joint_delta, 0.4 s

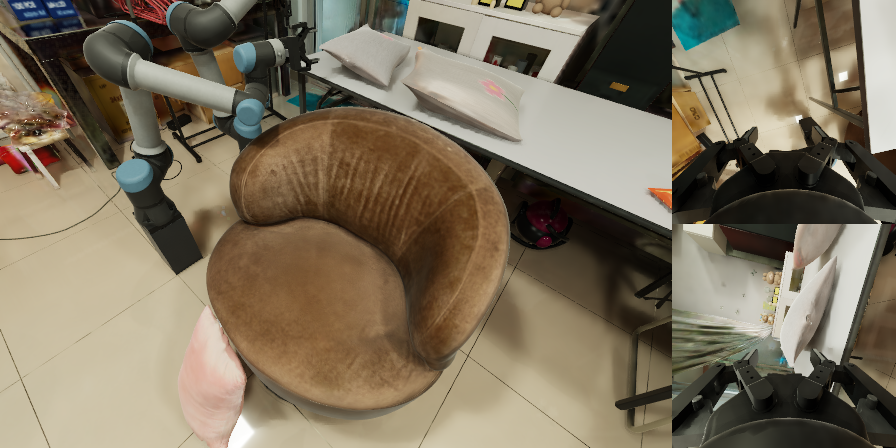R joints -136 -79 95 -194 -49 77, 267 409 884, 10 99 -3, 19 -5 -98, 80. L joints -89 -100 72 -61 -90 17, -139 616 842, -1 0 -100, 96 -28 -1, 85. Camera 1063 -428 1229, -40 53 -74, 75 66 6

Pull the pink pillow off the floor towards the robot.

R438505497527471375504
